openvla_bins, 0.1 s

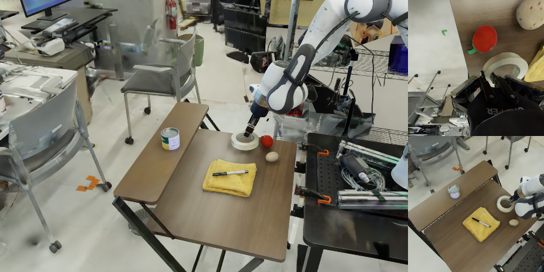R 186 -14 1513, -29 73 62, -35 52 -78, 21. Camera 882, 0 -83 -55

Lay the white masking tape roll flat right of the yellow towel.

129 132 130 128 128 128 1
